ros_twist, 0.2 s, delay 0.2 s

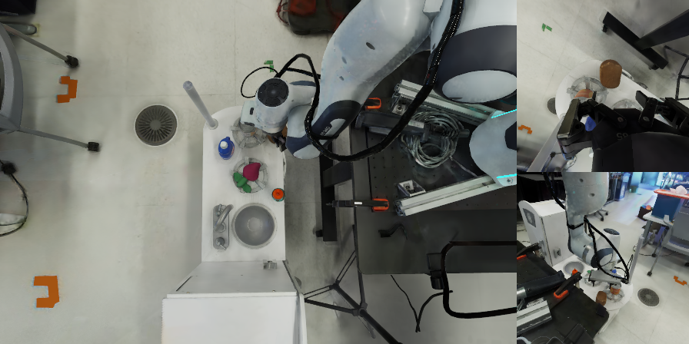R 544 -85 99, -4 2 -100, -59 81 4, 87. Camera 581 166 1035, 0 -13 -99, -100 -3 0

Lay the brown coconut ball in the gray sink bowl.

twist: {linear: {x: -0.014, y: -0.025, z: 0.003}, angular: {x: 0.00, y: 0.02, z: -0.02}}
gripper: {position: 0.087}
